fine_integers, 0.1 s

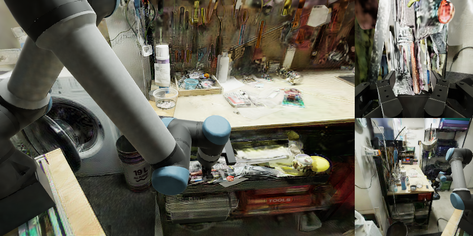R 542 -296 -126, 21 27 -94, -57 -74 -34, 59. Camera 163 -582 414, 55 63 -54, 75 -67 -2
54248,-29612,-12582,-26576,9035,-1562,5929

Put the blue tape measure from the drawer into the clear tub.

52810,-28554,-8774,-27758,9431,-1072,4454
